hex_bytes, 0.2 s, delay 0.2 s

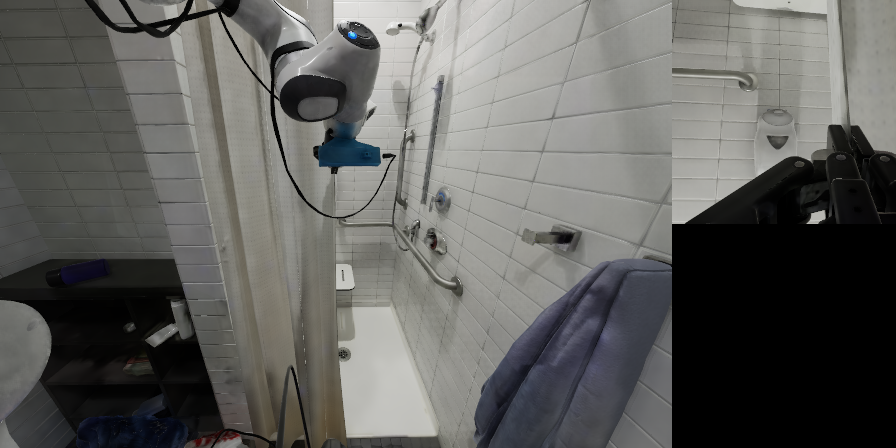R -5 58 649, -12 65 75, -99 -1 -14, 6. Camera 945, 0 34 94, 100 0 0

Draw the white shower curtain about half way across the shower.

8147497E88008147F8FE6
